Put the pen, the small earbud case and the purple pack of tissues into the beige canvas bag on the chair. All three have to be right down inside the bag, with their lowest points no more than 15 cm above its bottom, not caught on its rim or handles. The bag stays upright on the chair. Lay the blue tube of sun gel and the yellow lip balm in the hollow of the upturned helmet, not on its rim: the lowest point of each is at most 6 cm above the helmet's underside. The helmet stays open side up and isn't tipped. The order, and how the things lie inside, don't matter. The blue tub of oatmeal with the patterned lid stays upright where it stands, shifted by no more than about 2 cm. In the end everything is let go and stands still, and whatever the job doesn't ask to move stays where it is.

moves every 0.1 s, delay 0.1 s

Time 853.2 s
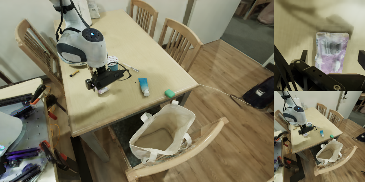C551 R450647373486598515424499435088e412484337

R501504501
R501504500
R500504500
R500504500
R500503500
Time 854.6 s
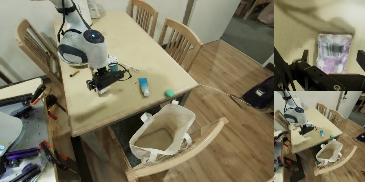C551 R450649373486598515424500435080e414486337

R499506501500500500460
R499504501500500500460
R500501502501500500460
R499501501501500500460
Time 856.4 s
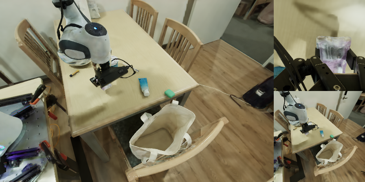C551 R458640372490598515424502435049e410481334

R540436447496507499490
R545451442495507499490
R548462441494507499490
R553473442494507499490
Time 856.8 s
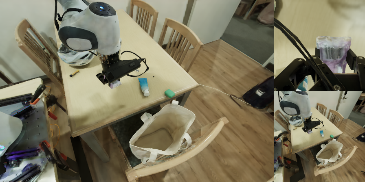C551 R474623358495599512421504439049e404473324

R557479443494508498490
R560485444494508498490
R563492444494508498490
R564500444494507498490
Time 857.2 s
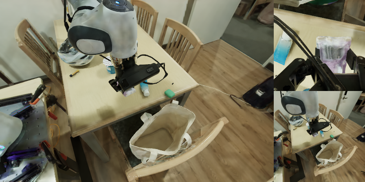C551 R493617341502600509417506445049e408473319

R566506443493506498490
R566514443493505498490
R567519444493505498490
R566525446494505498490
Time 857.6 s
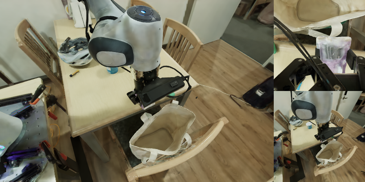C551 R514619323508600503412509453049e419481318

R565530448494505498490
R558530455495504498490
R552529463496503498490
R540522474498502498490
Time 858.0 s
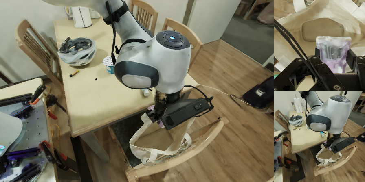C551 R531628307511599497410509457049e430491317

R531514483
R520506491
R512499497
R506496500
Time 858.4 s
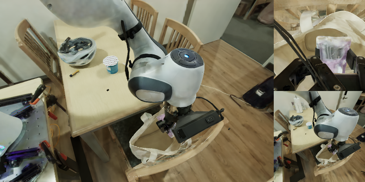C551 R537632303512599496410509458049e436498316

R503495500
R501495500
R500495499
R500496498
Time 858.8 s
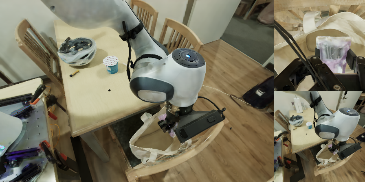C551 R538632303513599496410510458049e437498316

R499496499
R498497499
R497497501
R497498501
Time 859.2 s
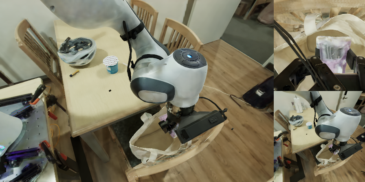C551 R539632303513599496410510458049e437498316

R497498502
R497497501
R498497501
R498498500
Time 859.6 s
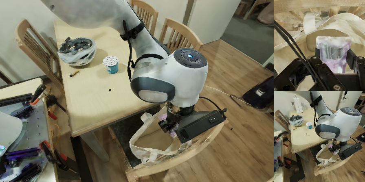C551 R539632303512599497410510458049e437498316

R498499500
hold
R498501499
R498501499
R498501499
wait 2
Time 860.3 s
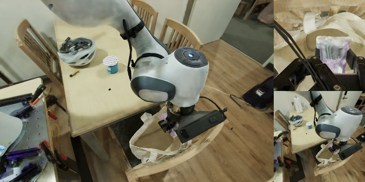C551 R538631303512599497410510458049e437498316

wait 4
R501506500
R501514501
R500535503499500498490
R501554504499500497490
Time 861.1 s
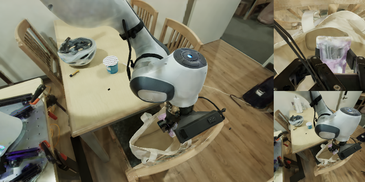C551 R537633304511599498410509458049e438500316

R501573504498500496490
R500586505498501496490
R501586505499502497490
R503581506499503497490
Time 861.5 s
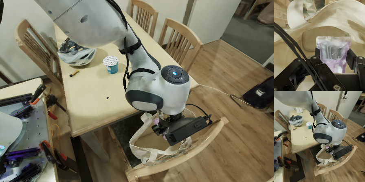C551 R533653306512599497410509457049e442508316

R507570506500503497490
R509561506500504497490
R510551505500504497490
R511543504500504496490
